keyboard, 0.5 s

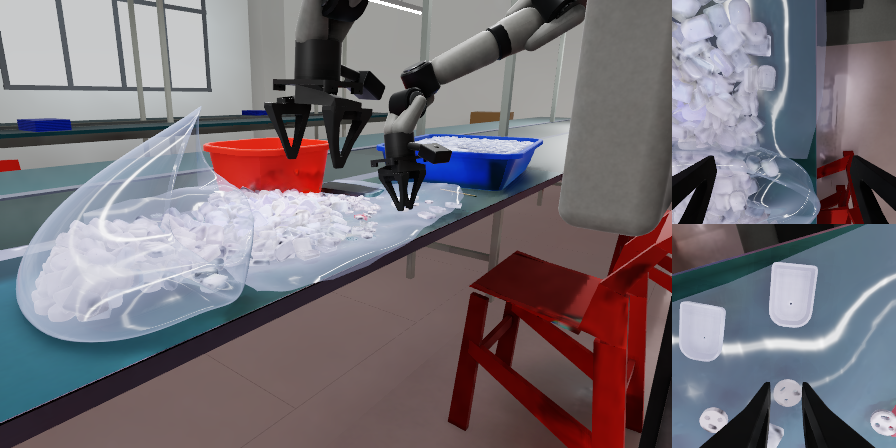R 132 200 847, 10 98 -16, -82 -1 -57, 20. L -28 72 584, -5 100 -1, 70 3 -71, 87. Camera 213, 0 27 96, 100 0 0

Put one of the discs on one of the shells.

R> r17 s1 x9 L> d61 f23 w60 i1 e31 j7 x20
